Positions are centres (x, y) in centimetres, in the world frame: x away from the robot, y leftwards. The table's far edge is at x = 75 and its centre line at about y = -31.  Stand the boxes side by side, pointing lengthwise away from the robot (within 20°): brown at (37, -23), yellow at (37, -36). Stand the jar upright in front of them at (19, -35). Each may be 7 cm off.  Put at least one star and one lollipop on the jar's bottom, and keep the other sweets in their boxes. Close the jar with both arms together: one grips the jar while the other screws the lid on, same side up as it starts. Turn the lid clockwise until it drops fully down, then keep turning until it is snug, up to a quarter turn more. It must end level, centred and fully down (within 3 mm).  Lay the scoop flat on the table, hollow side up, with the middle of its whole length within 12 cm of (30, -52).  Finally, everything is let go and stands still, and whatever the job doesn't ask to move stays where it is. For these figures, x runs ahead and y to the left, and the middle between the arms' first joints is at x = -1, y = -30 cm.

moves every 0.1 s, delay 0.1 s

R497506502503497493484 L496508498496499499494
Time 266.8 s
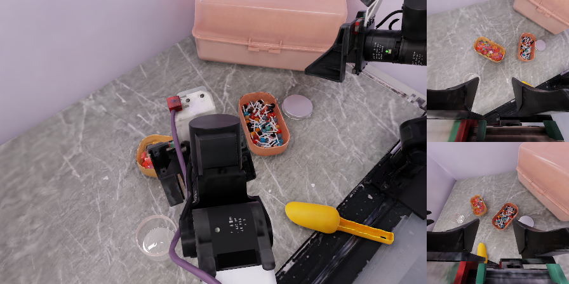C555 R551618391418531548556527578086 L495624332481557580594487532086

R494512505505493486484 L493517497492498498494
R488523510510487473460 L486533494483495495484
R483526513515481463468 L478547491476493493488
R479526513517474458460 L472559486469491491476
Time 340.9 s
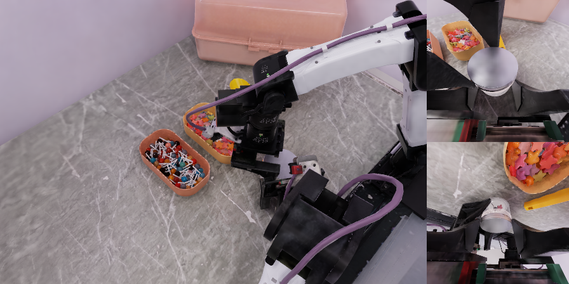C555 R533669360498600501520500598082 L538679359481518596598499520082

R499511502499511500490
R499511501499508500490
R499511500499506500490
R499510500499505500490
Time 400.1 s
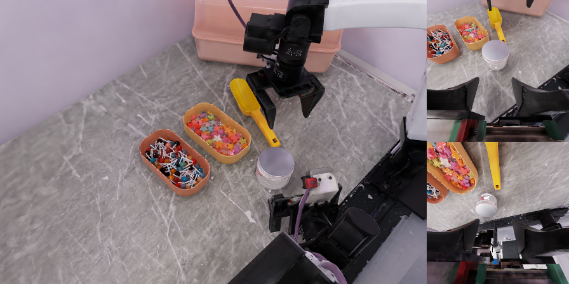C555 R541651379499600500592501539085 L541669340480529594598500521085

hold
hold
hold
hold
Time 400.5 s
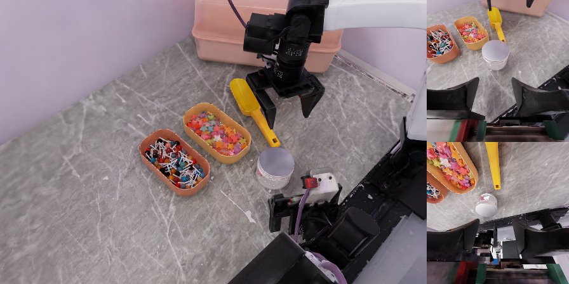C555 R541651379499600500592501539085 L541669340480529594598500521085

done
